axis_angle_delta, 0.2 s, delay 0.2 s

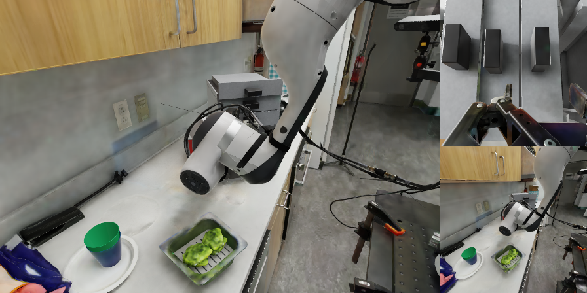R 622 -83 259, 31 -95 0, 0 -1 -100, 69. Camera 241 512 545, 53 -70 -47, -80 -59 -3

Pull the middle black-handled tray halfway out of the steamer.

position: -0.8 0.2 -0.2; rotation: 0.54 -0.19 -0.82 0.6; gripper: 6.8
